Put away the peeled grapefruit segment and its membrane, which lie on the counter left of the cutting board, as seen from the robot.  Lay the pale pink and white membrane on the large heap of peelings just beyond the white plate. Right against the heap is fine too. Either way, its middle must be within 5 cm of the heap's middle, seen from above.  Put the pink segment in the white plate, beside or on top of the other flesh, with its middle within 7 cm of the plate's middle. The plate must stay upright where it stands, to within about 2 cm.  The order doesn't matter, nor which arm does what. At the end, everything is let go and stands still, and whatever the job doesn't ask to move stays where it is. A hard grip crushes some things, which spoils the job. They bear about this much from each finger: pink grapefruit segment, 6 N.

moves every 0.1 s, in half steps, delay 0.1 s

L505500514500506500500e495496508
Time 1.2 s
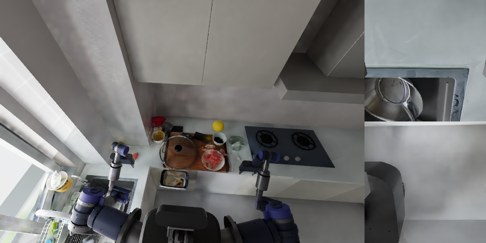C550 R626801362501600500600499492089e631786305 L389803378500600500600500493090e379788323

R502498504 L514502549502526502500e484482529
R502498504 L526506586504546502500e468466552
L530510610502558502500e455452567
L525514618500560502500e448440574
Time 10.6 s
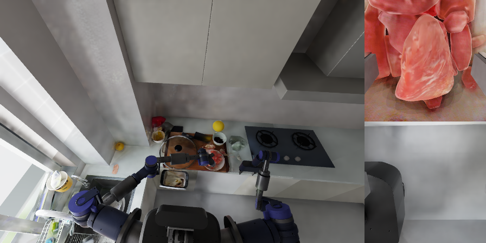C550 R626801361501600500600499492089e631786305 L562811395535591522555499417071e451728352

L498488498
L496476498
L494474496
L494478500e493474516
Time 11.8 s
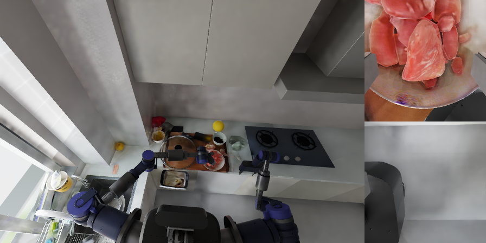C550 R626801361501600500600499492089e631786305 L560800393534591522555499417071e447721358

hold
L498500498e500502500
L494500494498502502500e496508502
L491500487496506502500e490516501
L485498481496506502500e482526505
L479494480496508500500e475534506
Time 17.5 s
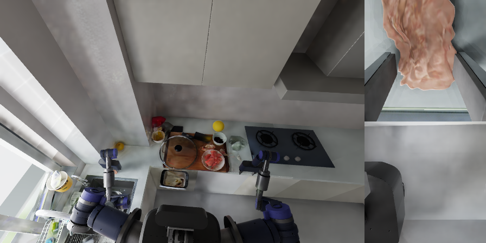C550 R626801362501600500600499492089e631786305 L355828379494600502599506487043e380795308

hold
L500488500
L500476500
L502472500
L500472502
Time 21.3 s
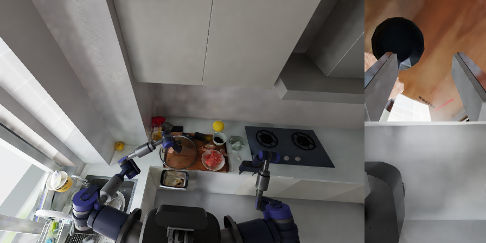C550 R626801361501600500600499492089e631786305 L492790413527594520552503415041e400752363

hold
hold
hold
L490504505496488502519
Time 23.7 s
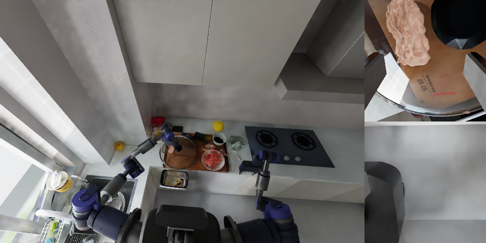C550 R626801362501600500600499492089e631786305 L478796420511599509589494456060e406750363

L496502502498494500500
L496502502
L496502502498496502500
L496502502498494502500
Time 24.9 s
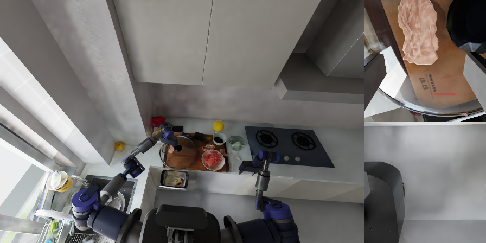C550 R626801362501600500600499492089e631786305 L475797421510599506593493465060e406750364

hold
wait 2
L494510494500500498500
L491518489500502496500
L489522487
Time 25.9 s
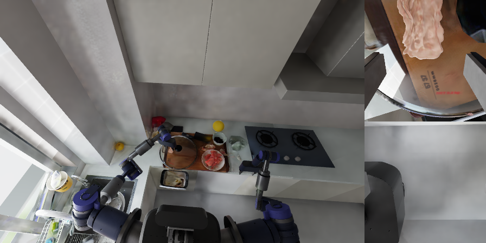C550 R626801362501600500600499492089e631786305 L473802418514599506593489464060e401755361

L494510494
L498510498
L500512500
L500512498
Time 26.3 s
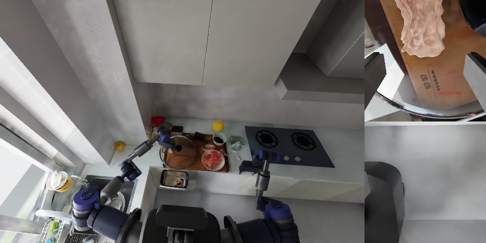C550 R626801362501600500600499492089e631786305 L473804417515599506592488463060e400757360

L500510498
L502508500
L502508500
L500508500
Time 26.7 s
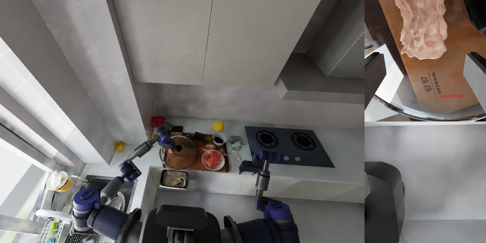C550 R626801362501600500600499492089e631786305 L473806417515599506592488464060e399758359

L500508500
L502506500
L500506500
L500506500
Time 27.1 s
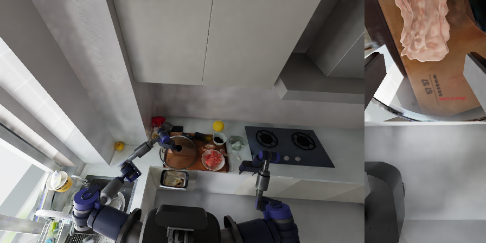C550 R626801362501600500600499492089e631786305 L473807417515599506592488464060e399758359

L500506498
L500504498
L500504500
L502504500
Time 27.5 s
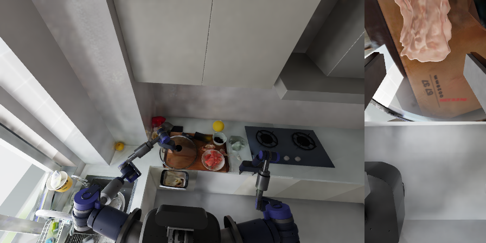C550 R626801362501600500600499492089e631786305 L473808417515599506592488464060e399759359

L502506500
L500506500
L500504500
L500504500
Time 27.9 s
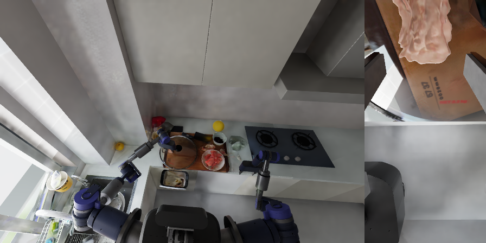C550 R626801362501600500600499492089e631786305 L473809417515599506592488464060e399759358

L500504500
hold
hold
hold
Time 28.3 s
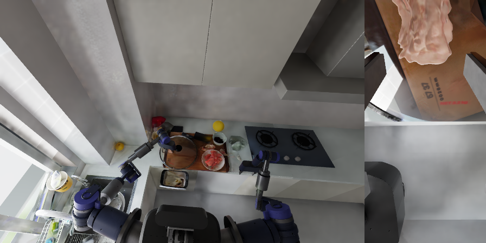C550 R626801362501600500600499492089e631786305 L473810417515599506592488464060e399759358

hold
L502502500500500500495
L502504502500500500495
L500506504
L500506502
L502504502
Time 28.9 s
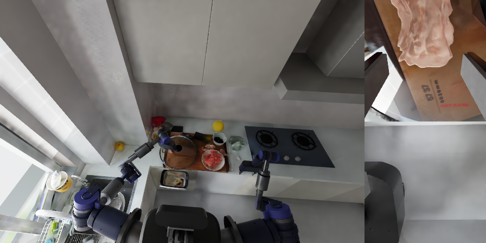C550 R626801362501600500600499492089e631786305 L473810418515599506592488464055e400759358

L502504502
L502504502
L502504502
L502504502
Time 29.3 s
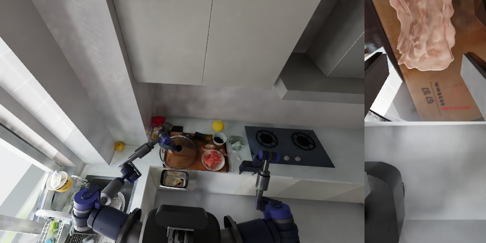C550 R626801362501600500600499492089e631786305 L473811418515599506592488464055e400759358

L500504502
L502504502
L502506502
L502504502
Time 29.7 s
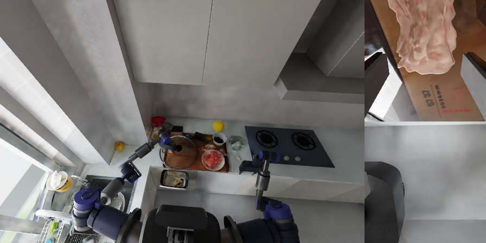C550 R626801362501600500600499492089e631786305 L473812418515599506592488464055e400759358

hold
hold
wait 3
L500502502
L502504502
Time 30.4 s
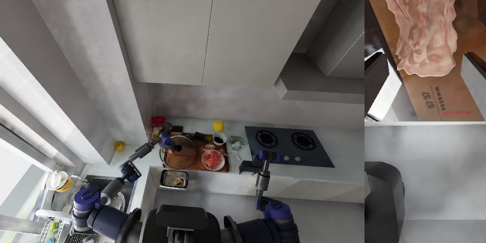C550 R626801362501600500600499492089e631786305 L474813418515599506592488464055e400759358

L502504502
L502504502
L500504502500500500494
L502504502500500500494
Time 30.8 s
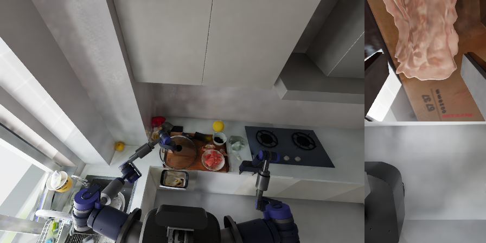C550 R626801362501600500600499492089e631786305 L474814419515599506592488463054e400759358

L500506502
hold
L500502500500500500492
L500500500500500500492
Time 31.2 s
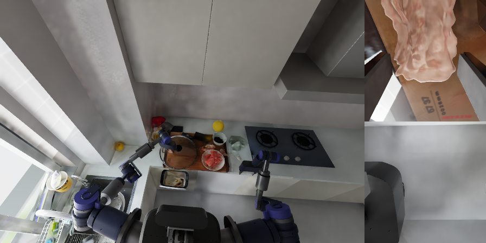C550 R626801362501600500600499492089e631786305 L474814419515599506592488463048e401759358

hold
hold
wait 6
L498490500
L494478500
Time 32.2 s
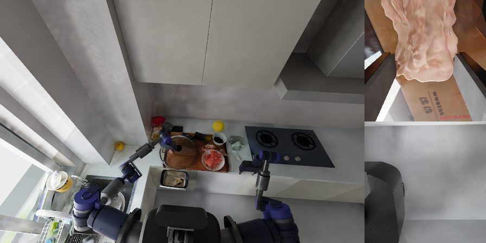C550 R626801362501600500600499492089e631786305 L475814419515599506592488463044e401759358

L492472501
L494478502
L498490500
hold
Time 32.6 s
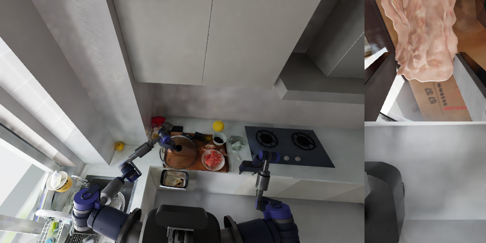C550 R626801362501600500600499492089e631786305 L473810419514599506592489463044e400758359

hold
hold
L500488500504500498500
L500476502506500496500
L500472502508500497500
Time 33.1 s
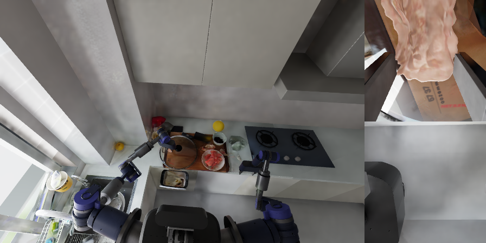C550 R626801362501600500600499492089e631786305 L473808419516598508592488463044e399758359

L500472502508498499500
L500472500508498499500
L500472500508500497500
L500480500506500498500
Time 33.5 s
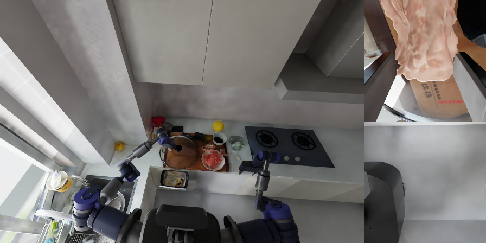C550 R626801362501600500600499492089e631786305 L473802419517598513592489463043e398759359

L510490503504504500500
L522494504504508500500
L528496504504508500500
L530492504506508500500
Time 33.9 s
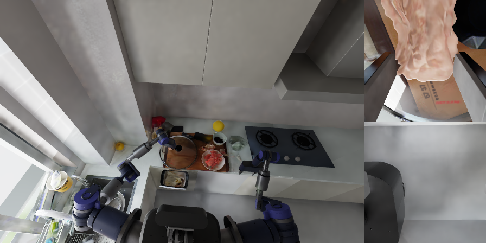C550 R626801362501600500600499492089e631786305 L475800419518597516591490460043e398758359

L530492504506508500500
L528494504506510500500
L528494504504510500500
L520496503504506500500e518502497
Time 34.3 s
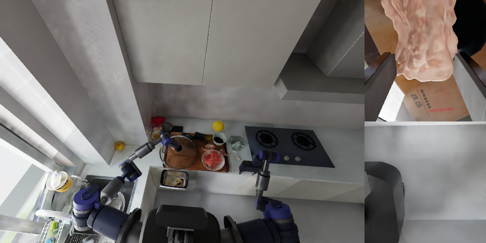C550 R626801362501600500600499492089e631786305 L481799420519596519588492453043e401757360

L522496504504506498500e518504495
L528498502504508498500
L530500502504508500500
L528500504504508500500
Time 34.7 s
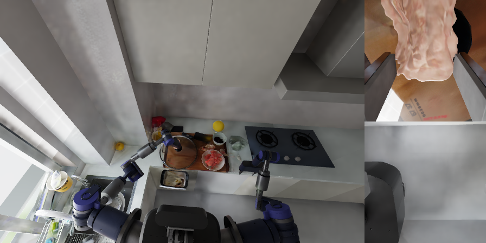C550 R626801362501600500600499492089e631786305 L487798421520596521586493449043e405757359

L530498504506508500500
L530498504506508498500
L530498504504508498500
L526500504504508500500
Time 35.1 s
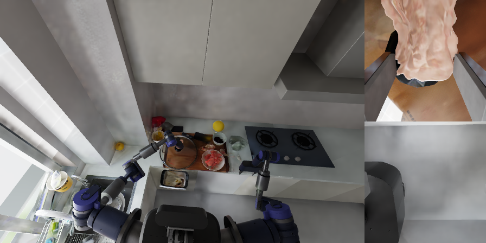C550 R626801362501600500600499492089e631786305 L493798422522595523582495444043e408756359

L528500502504508500500
L530502502504508498500
L530502504504508498500
L528502504504508498500
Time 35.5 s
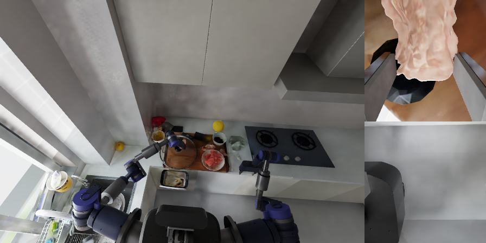C550 R626801362501600500600499492089e631786305 L498798422524594524579496439043e411755359

L528502504504508498500
L530502504504508498500
L530502504504508498500
L530502504504508498500
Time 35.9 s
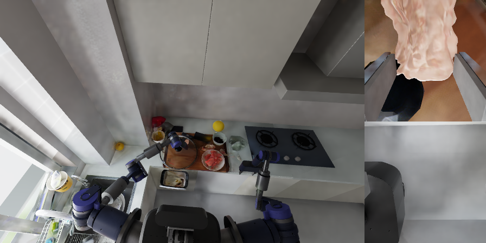C550 R626801362501600500600499492089e631786305 L504799424527593526575497434043e414754359

L518502501
L518504501502504498500
L522510504504506498500
L526512502504508498500
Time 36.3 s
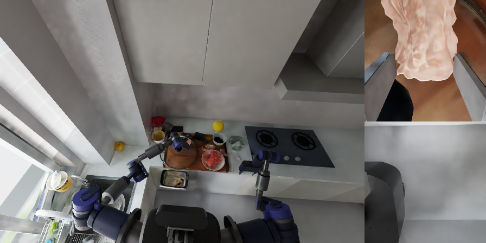C550 R626801362501600500600499492089e631786305 L509800424529592527572498431043e416753359

L526512502504508496500
L526512502504506496500
L526512502504506498500
L526512502504508498500
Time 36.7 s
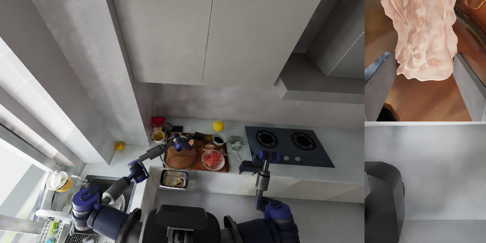C550 R626801362501600500600499492089e631786305 L514802425532590529569498427043e418754358

L526512504504508498500
L516508503
L518506501502504498500
L524508502502506496500
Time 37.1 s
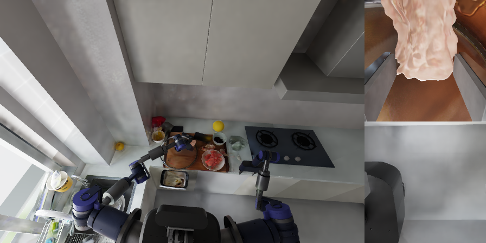C550 R626801362501600500600499492089e631786305 L519804426534589529565500424043e420754357

L526510502504506496500
L526508504504506496500
L528508502504508496500
L528510502504508496500
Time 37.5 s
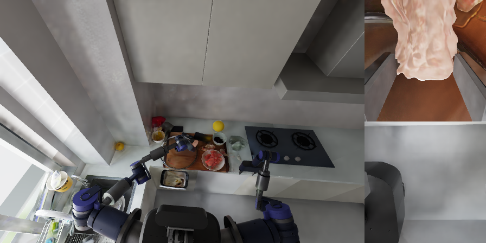C550 R626801362501600500600499492089e631786305 L524806427538587530562500421043e422754356

L528510502504508496500
L528508504504506496500
L518504501e502490506
L516504501502504498500e501488508
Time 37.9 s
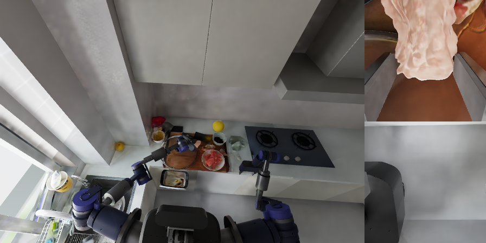C550 R626801362501600500600499492089e631786305 L530808427542586531558501418043e424753355

L522506506502508498500
L528506504502508496500
L530504502504506494500
L528504504504506496500
